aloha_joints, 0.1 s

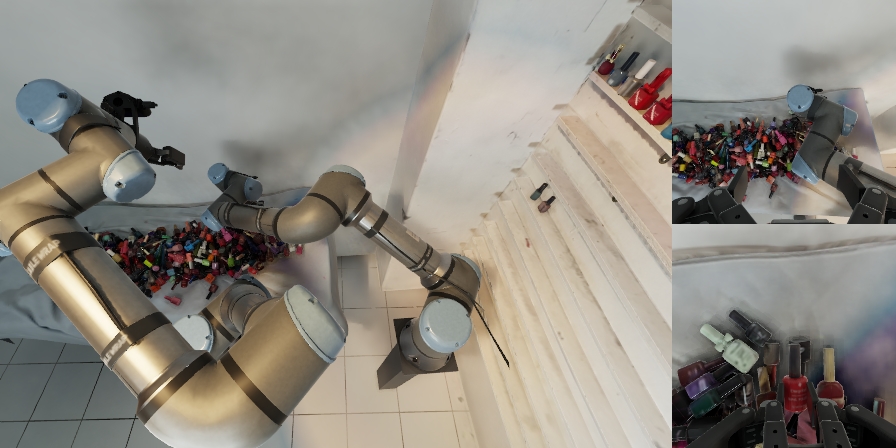R joints -33 -155 -50 -72 78 61, 596 269 110, 11 -21 -97, -7 -98 21, 24. L joints -45 -52 -111 -85 71 43, 370 366 628, 49 2 -87, -2 -100 -3, 87. Camera -188 -29 1145, 57 -4 -82, -6 -100 0
[-0.787, -0.907, -1.930, -1.484, 1.231, 0.745, 1.00, -0.574, -2.710, -0.868, -1.260, 1.363, 1.063, 0.27]

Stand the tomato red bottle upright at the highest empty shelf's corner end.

[-0.787, -0.907, -1.930, -1.484, 1.231, 0.745, 1.00, -0.566, -2.516, -1.065, -1.290, 1.303, 1.135, 0.01]
